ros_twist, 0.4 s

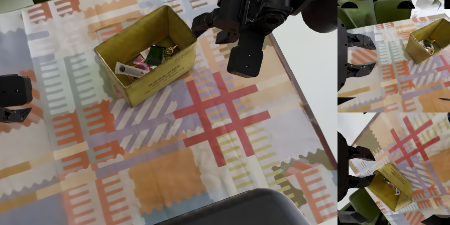R 465 -208 204, 34 13 -93, 45 85 28, 47. L 462 250 184, 35 -13 -93, -90 23 -37, 46. Camera 151 2 793, 27 -9 -96, -33 -94 0

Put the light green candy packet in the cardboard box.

right_twist: {linear: {x: -0.001, y: -0.002, z: 0.000}, angular: {x: 0.00, y: 0.00, z: 0.00}}
right_gripper: {position: 0.048}
left_twist: {linear: {x: 0.000, y: 0.000, z: 0.000}, angular: {x: 0.00, y: 0.00, z: 0.00}}
left_gripper: {position: 0.046}
